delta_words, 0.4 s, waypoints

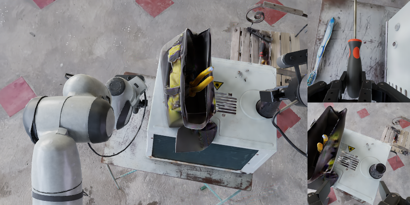R 335 823 402, -12 89 44, 97 2 24, 88. L -79 1364 591, 16 96 22, 99 -14 -10, 29. Camera 1438, 0 91 41, 100 0 0

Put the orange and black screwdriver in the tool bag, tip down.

L left 10 up 138 away 53 tipnear 1 ccw 6 tipright 2 close 29
